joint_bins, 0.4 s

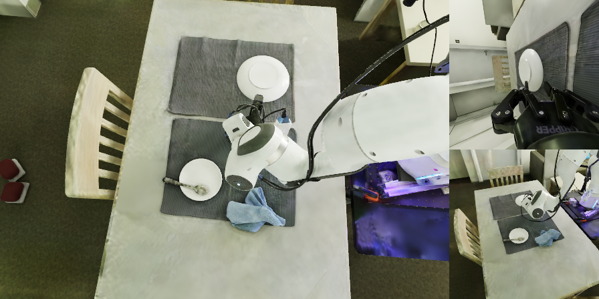R joints 23 43 -17 -112 -53 115 55, 526 -144 64, -16 -87 -47, 7 46 -88, 46. Camera 607 247 838, 2 -27 -96, -100 -8 0

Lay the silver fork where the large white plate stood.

120 107 137 132 146 140 105 134
